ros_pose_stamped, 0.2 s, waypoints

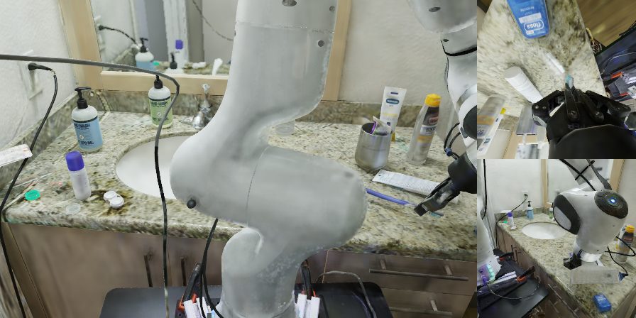R 247 -380 37, 30 34 -89, -71 71 3, 7. Camera -402 46 577, 85 -3 -53, -3 -100 0
pose: {position: {x: 0.2475, y: -0.3804, z: 0.0375}, orientation: {x: -0.369, y: 0.899, z: 0.103, w: 0.211}}
gripper: {position: 0.0070}

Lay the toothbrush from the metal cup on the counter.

pose: {position: {x: 0.2513, y: -0.3845, z: 0.0295}, orientation: {x: -0.362, y: 0.899, z: 0.096, w: 0.229}}
gripper: {position: 0.0000}
